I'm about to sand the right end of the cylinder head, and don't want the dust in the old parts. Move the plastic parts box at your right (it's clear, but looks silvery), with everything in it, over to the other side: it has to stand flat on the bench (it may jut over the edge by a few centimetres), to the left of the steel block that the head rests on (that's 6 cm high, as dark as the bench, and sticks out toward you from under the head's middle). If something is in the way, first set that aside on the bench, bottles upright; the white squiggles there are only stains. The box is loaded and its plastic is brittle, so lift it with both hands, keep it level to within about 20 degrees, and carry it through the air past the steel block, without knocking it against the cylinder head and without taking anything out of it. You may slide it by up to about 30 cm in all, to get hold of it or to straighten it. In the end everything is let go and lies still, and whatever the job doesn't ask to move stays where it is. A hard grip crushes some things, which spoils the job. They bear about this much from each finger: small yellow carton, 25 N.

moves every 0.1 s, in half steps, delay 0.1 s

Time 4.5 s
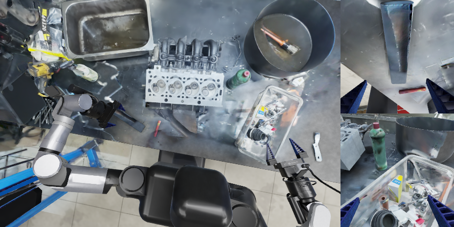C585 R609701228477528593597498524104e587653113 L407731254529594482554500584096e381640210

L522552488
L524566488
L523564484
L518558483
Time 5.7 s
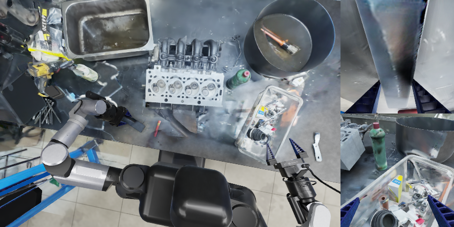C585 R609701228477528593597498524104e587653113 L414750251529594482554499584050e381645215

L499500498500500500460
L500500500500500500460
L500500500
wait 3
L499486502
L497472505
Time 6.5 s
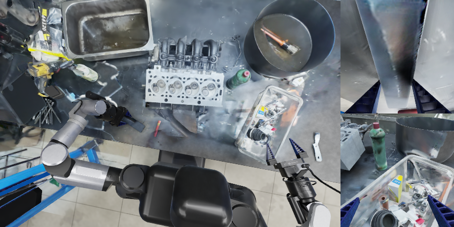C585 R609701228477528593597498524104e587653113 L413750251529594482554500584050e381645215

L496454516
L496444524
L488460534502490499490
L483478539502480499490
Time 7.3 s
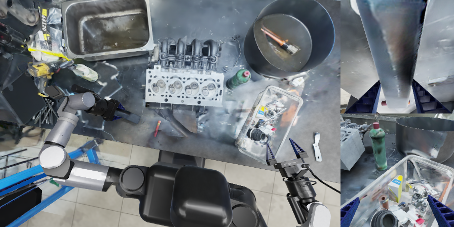C585 R609701228477528593597498524104e587653113 L407741262532594488534500594050e381644215

L464496561500462500490
L470496553502468501490
L479506539502478501490
L487514530502484499490
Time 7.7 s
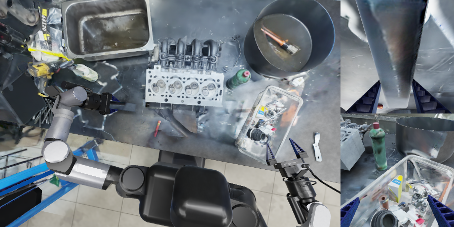C585 R609701228477528593597498524104e587653113 L400741273534594496510500599050e382647219

L494532516499490498490
L496544509
L499538502
L499524504
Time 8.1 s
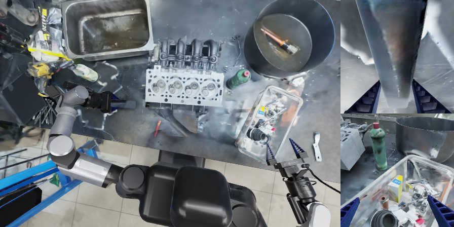C585 R609701228477528593597498524104e587653113 L399748276534594498505500600050e383651222

L499510504
L501502504
L501500504
hold
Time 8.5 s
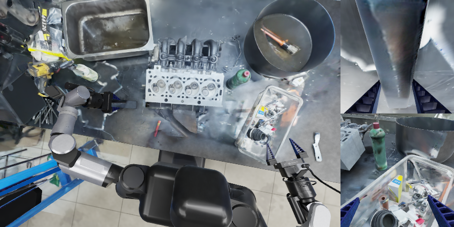C585 R609701228477528593597498524104e587653113 L399750276534594498504500600050e383652223

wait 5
L500500500500500500540
L500500500500500500540
L500498500500500500538
L500498500500500500518
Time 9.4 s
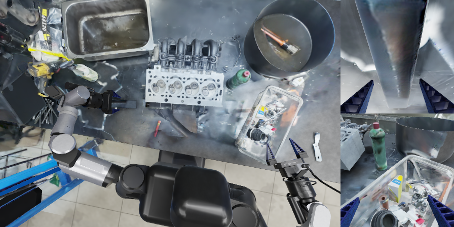C585 R609701228477528593597498524104e587653113 L399750276535594498504500600082e383652223

L500498500500500500505
hold
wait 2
L494478500
L488458501
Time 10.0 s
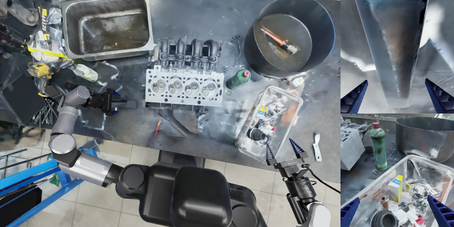C585 R609701228477528593597498524104e587653113 L398750276535594498504500600093e383652222

L483442505
L480434503499498502500
L499446502489492507500
L521464501480486509500
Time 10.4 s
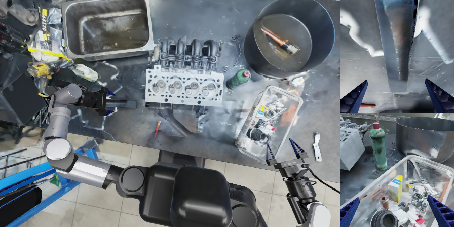C585 R609701228477528593597498524104e587653113 L395738276533594496502503600093e383648221

L545480499469482514500
L557488496461478518500
L564488494464478522494
L560488486466476528494
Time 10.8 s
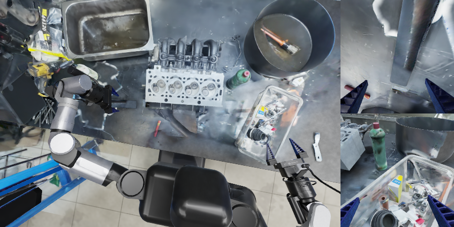C585 R609701228477528593597498524104e587653113 L404734274523595477484527595092e387648228

L568482476471476530489
L569480472475478531492
L569476465484478533488
L568476461491474536491
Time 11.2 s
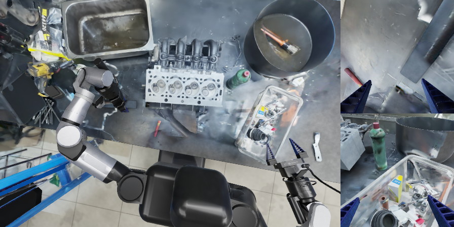C585 R609701228477528593597498524104e587653113 L418730270508592461457538582080e394647236

L567476458498472533488
L565480456502472532492
L565482456506470530491
L567484456510468529495e522466507
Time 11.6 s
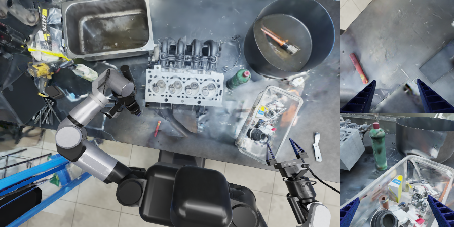C585 R609701228477528593597498524104e587653113 L432725261494592461429524567066e397642237

L568488453514466523500e519466501
L570492451517466518500
L571498446521472509500
L574500443525476502500
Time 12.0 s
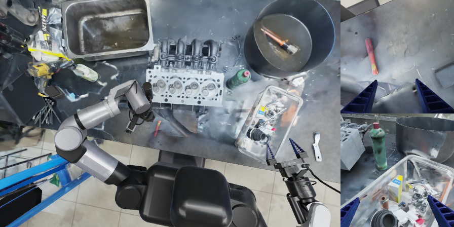C585 R609701228477528593597498524104e587653113 L447723252489595469411505545062e400637238

L563514446522482498500
L548528452517488495500
L526536466510494497500
L508538477e528466503
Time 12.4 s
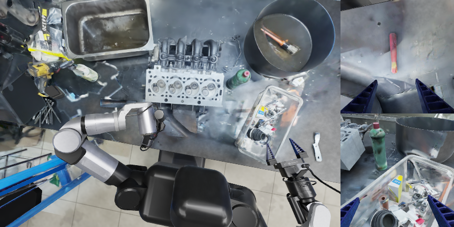C585 R609701228477528593597498524104e587653113 L459727243494598483405500532062e402634238

L499522490
L495506497
hold
hold
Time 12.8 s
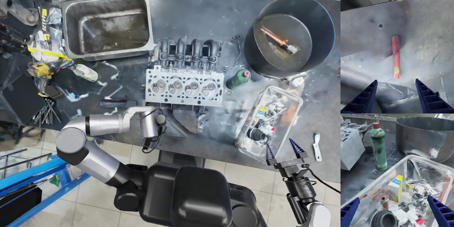C585 R609701228477528593597498524104e587653113 L459730241494598484405500532062e406630239

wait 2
L499516496
L498532494
L494554491e562450509
L492568492e602434513
L484562494
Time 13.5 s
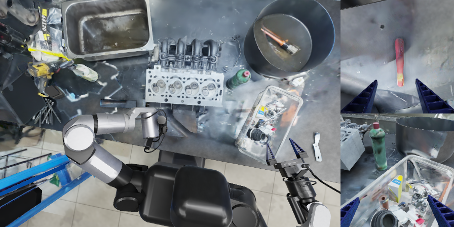C585 R609701228477528593597498524104e587653113 L460739239496598483405501532062e415625241

L485554491
L492542492e605476508
L489530497e586484504
L492514502502498501460
